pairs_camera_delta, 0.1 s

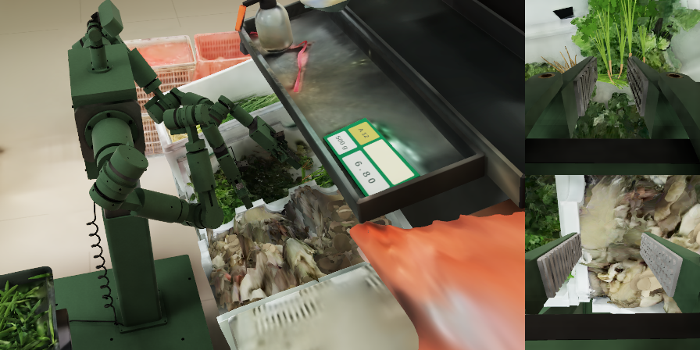R -51 72 1996, 33 69 64, 29 57 -77, 58. L 118 -46 2302, 70 57 44, 2 60 -80, 30. Camera 1399, 0 -80 -60

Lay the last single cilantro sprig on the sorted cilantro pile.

R: position x=+0 y=+0 z=+0 rotation rx=+0.0 ry=-0.1 rz=+0.0 grip=+2 | L: position x=-55 y=-14 z=-11 rotation rx=+0.4 ry=+6.3 rz=-4.9 grip=+38
